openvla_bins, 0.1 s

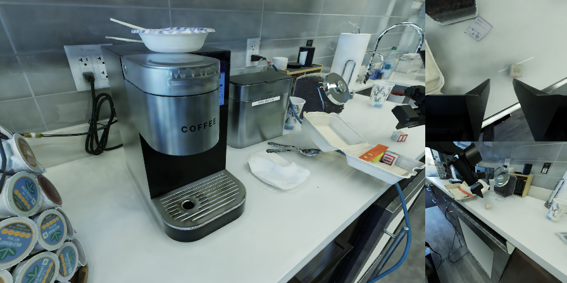R 644 -52 721, -7 50 86, 98 -12 15, 40. Camera 381, 1 -87 -49

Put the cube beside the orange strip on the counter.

115 136 117 127 113 126 119
